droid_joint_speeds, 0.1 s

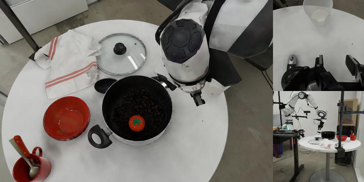R joints -15 38 28 -113 -9 125 46, 493 147 135, -39 11 -92, 47 88 -9, 50. Camera 819 209 663, -31 -33 -89, -73 69 0

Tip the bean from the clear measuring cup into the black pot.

[-0.21, -0.16, 0.14, -0.48, 0.48, 0.31, 0.25, 0.49]
